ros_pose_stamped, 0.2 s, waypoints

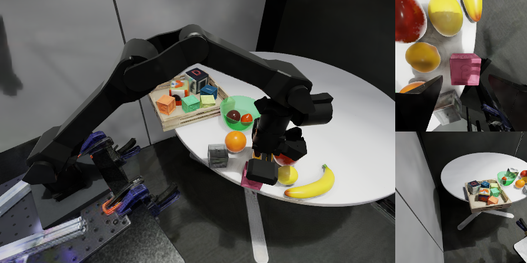R 391 -258 79, -1 1 -100, -85 -53 0, 73. Camera 73 -383 501, 47 53 -70, 75 -66 0
pose: {position: {x: 0.3911, y: -0.2580, z: 0.0788}, orientation: {x: -0.875, y: 0.483, z: 0.004, w: 0.001}}
gripper: {position: 0.0733}

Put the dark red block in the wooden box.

pose: {position: {x: 0.3912, y: -0.2580, z: 0.0637}, orientation: {x: -0.875, y: 0.483, z: 0.005, w: -0.001}}
gripper: {position: 0.0743}
